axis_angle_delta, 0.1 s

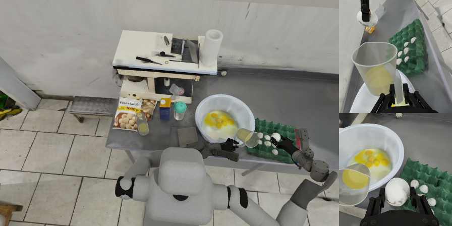R 338 -524 330, 79 26 -56, 30 -95 -1, 44. L 312 -331 241, 33 -89 -33, -74 -2 -68, 15. Camera -94 43 1288, 48 3 -88, 9 -100 1

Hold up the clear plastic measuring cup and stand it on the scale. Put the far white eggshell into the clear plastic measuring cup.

right position: -3.6 4.8 1.4; rotation: -0.03 -0.40 0.92 4.8; gripper: 4.2
left position: 0.0 0.0 0.0; gripper: 0.0
